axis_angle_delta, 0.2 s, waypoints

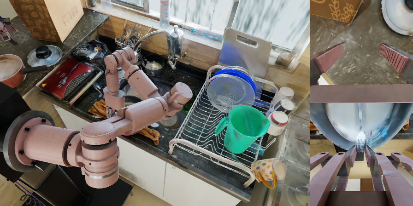R 287 -228 263, -12 -1 -99, 0 -100 1, 21. L 388 451 409, 31 1 -95, -63 -75 -21, 81. Camera -138 -661 1162, 53 29 -79, 48 -88 0

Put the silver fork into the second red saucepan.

right position: 0.1 0.1 -0.1; rotation: 0.27 0.82 -0.50 0.5; gripper: 3.5
left position: 0.0 0.0 0.0; rotation: 0.75 0.14 -0.65 0.2
